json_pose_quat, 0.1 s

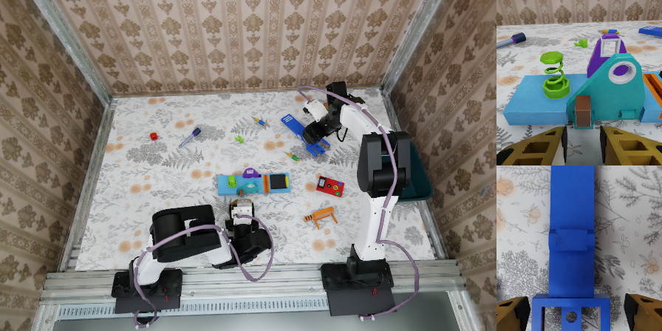R 480 -244 73, 33 22 -92, 58 -81 2, 67. L 234 25 41, 98 2 -18, 2 -100 -1, 24. Camera -138 -9 939, 49 1 -87, -3 -100 -2
{"right": {"position": [0.480, -0.244, 0.073], "rotation": [0.054, -0.932, -0.300, -0.197], "gripper": 0.067}, "left": {"position": [0.234, 0.025, 0.041], "rotation": [0.008, -0.769, -0.006, -0.639], "gripper": 0.024}}

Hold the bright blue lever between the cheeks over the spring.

{"right": {"position": [0.474, -0.241, 0.060], "rotation": [0.053, -0.938, -0.297, -0.169]}, "left": {"gripper": 0.023}}
